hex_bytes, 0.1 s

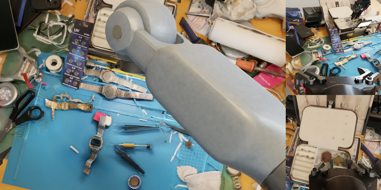R 9 659 312, 3 90 44, 100 0 -8, 31. L -322 646 63, 49 57 66, 81 0 -59, 103. Camera 770, 0 98 22, 100 0 0

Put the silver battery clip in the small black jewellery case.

8097FB7E4800800800B43800800800800800800000
